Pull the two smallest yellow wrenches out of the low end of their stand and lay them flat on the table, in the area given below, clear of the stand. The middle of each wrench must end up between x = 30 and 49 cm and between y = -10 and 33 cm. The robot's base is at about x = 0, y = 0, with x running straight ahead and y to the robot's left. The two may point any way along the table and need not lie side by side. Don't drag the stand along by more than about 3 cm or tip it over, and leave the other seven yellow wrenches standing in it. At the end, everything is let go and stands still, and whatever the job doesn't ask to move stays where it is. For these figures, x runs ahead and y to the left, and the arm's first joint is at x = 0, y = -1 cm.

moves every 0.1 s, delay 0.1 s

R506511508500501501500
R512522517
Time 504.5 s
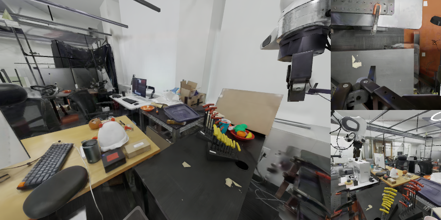C521 R584522314499595470426479437085e671420259

R512522517
R516528522498503503500
R518532525498505504500
R521536528498506506500
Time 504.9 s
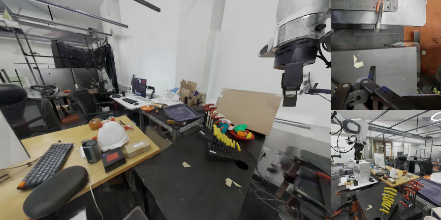C521 R586528319497595469424477439085e669419261

R517528521498505505500
R516528520498506506495
R515528521497507507495
R516532524497509509500
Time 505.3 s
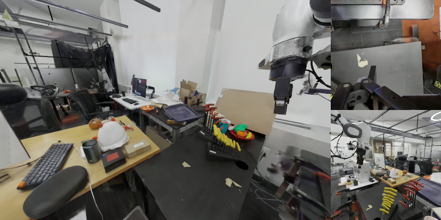C521 R592536326490594467422472444082e666418266

R514526518497507507500
R515528519497507507492
R515529521497507507492
R517533525497508508493
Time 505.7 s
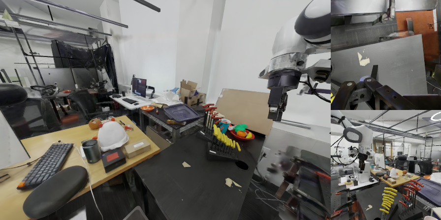C521 R596544332481592465420465452075e663417271

R514527520497506506500
R515529521497507506492
R515530524497507506492
R517532529497508507493
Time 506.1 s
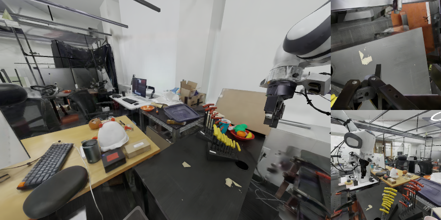C521 R601553338472589464419459459067e658416279

R514525525498506505500
R516527528498506505492
R516529530498507506492
R518533533498508507493
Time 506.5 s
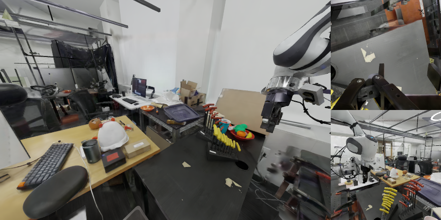C521 R605560343464586464419452467058e652417289

R516527527498505505500
R517529528498505504492
R516530528497506505492
R517532531496507507493
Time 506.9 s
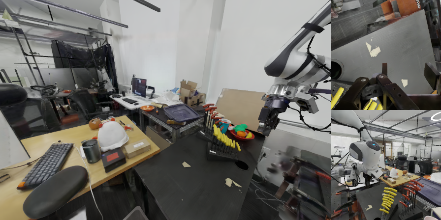C521 R610569351457584466419448473050e645420300

R515525525497505506500
R516528526497505506492
R515529528497506507492
R516532531496508509493
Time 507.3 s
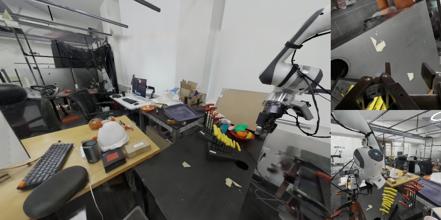C521 R615577357451580467420443480042e639425312

R513526525497506507500
R514529526497506507500
R513531527496507508500
R513534531496508509500
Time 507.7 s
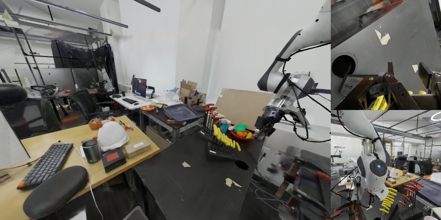C521 R620584364443576469423438488038e636433324

R511528525497506508500
R512531525497507509500
R510530525497508509500
R509529525497508510500
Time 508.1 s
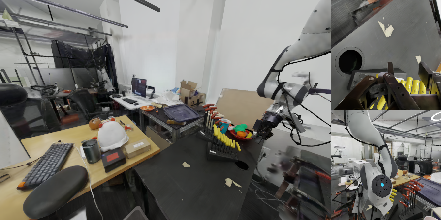C521 R624592370436571471426433497038e636443335

R509527523497508509500
R505520518498505507500
R502517515499504506500
R499514513499503505500
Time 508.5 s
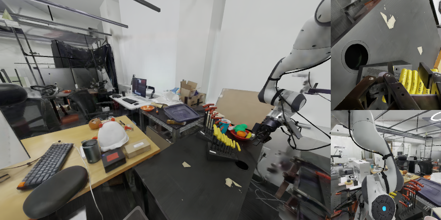C521 R628600375430566474431428504038e639452343

R498513512500503505500
R498512511500503504500
R499510509500503504500
R499509508500502504500
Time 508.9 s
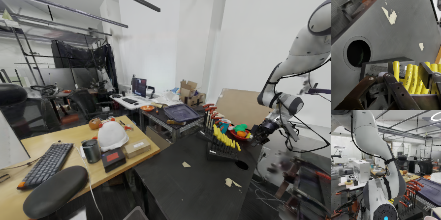C521 R628604377428565475432427506038e641457346

R499508508500502504500
R499509509500502504500
R499507507500502504500
R499504506500502504500
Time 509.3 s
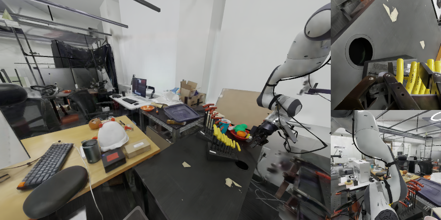C521 R628606379427564475433426508038e641460347

R499502504500501503500
R498500504501501503500
R497499504501501503500
R497498503501501503500
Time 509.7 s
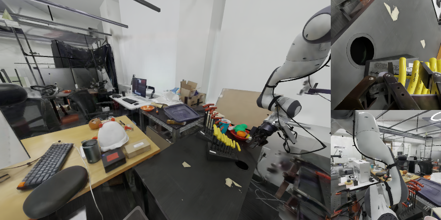C521 R629607379426563476434426508038e642461348

R499499503
hold
hold
hold
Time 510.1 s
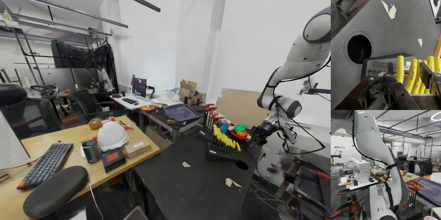C521 R628607380425561477435424508038e643461349

hold
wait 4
R491508500502502501500
R483515500504504502500
R484516498503503502500
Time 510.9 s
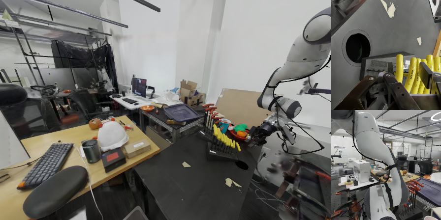C521 R627607381423560478437423508038e643462349

R485519496504503501500
R487518496504504501500
R488516498505504501500
R490513497504504500500
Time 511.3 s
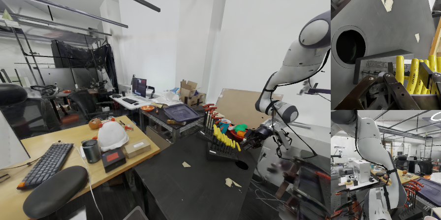C521 R621612381420558483440420507038e642465350

R494511496503503500500
R495508496502502499500
R496507495
R496507496
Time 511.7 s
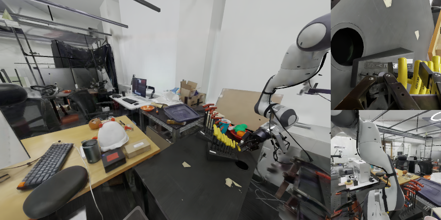C521 R617615381419557487442419507039e642468351

R495507496
R496507496
R498506496
R501505496
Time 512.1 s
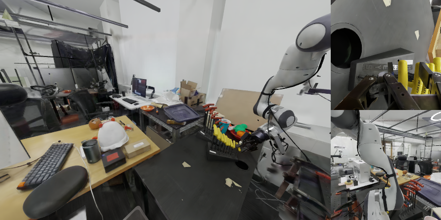C521 R615616380419557487442419507039e642468351

R502504497
R503504497
R502502497
R501501497
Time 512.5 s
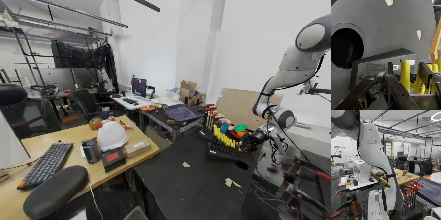C521 R615618380419558487441419507039e642469352

R500499497
R500499498
R500498499
R500497500
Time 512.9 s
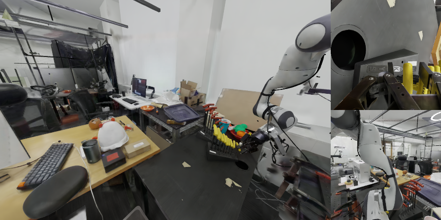C521 R616618380420558487441420507039e642469351

R500497500
R500497501
R500497501
R500497500
R500498500
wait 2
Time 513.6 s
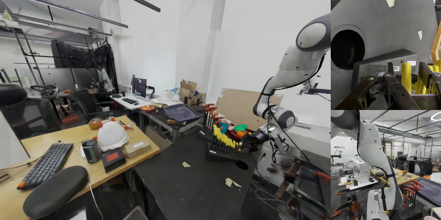C521 R615618380420558488441420507039e642468351

hold
hold
R500500500500500500462
R500500500500500500462
R500500500500500500464
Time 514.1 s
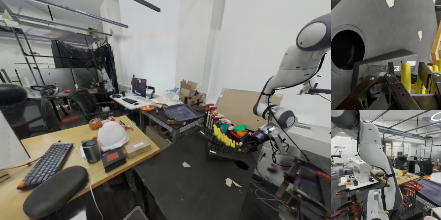C521 R615617380420558488441420507032e642468351

R500500500500500500473
R500500500500500500481
R500500500500500500488
R500500500500500500488
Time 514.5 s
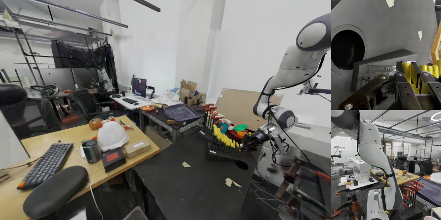C521 R615617380420558488441420507013e642468351

R500500500500500500488
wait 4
R500497500
R500494500
R500488500
R500483500
R500477500
R501473499
R501478498
